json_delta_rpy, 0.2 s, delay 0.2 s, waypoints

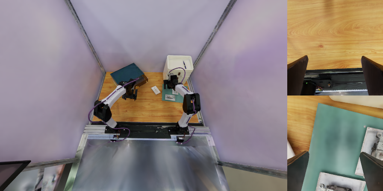R 469 -246 95, 68 7 -73, 12 -99 3, 85. L 272 168 145, 24 -1 -97, -8 -100 -1, 85. Camera -158 25 954, 50 1 -86, 2 -100 0

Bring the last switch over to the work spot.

{"right": {"position": {"x": -11.3, "y": 79.8, "z": 0.0}, "rotation": {"roll": -0.6, "pitch": 9.4, "yaw": 12.8}, "grip": 1.00}, "left": {"position": {"x": -1.1, "y": -0.4, "z": -0.7}, "rotation": {"roll": 0.0, "pitch": -0.2, "yaw": 0.4}}}
